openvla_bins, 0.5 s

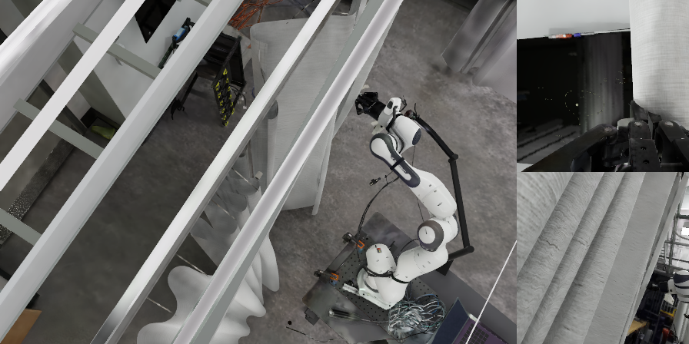R 418 -335 2455, -64 -57 51, -73 65 -19, 5. Camera 2854, 0 -27 -96

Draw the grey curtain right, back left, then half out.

128 128 128 128 128 129 0
